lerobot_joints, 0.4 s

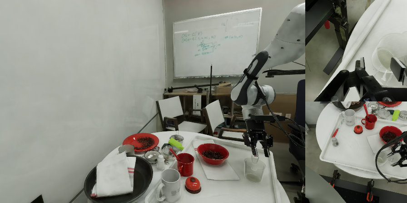R joints -19 28 -18 -127 27 118 -1, 342 -194 112, -24 52 -82, 85 52 8, 44. Camera 408 580 546, 55 -80 -24, -83 -55 -6
{"j1.pos": -18.7, "j2.pos": 27.8, "j3.pos": -18.4, "j4.pos": -127.5, "j5.pos": 27.4, "j6.pos": 118.3, "j7.pos": -0.6, "grip.pos": 53}

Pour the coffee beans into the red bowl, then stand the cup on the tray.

{"j1.pos": -18.2, "j2.pos": 20.2, "j3.pos": -20.4, "j4.pos": -127.2, "j5.pos": 22.7, "j6.pos": 111.0, "j7.pos": 2.9, "grip.pos": 53}
